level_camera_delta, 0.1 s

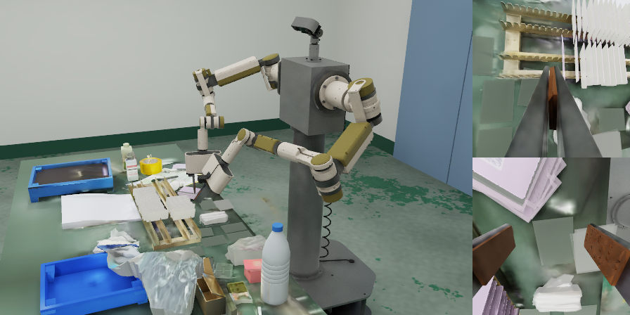R -140 820 1846, 0 100 -1, 98 0 19, 75. L -140 742 1579, -55 83 0, -33 -22 92, 0. Camera 880, 0 34 94, 100 0 0

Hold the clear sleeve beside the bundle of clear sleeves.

R502510498500494500499 L500500500500500500500
